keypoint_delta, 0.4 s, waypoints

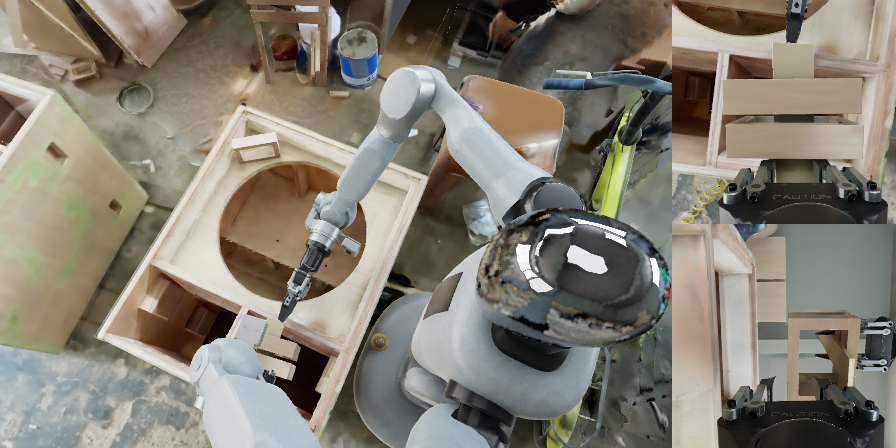R -123 1042 172, -44 1 -90, -1 -100 0, 41. L -162 990 37, 0 100 1, 96 0 -27, 39. Camera 1875, 0 93 36, 100 0 0

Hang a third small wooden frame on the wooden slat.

R539499570461496521426497555 L500500500462500508538500492
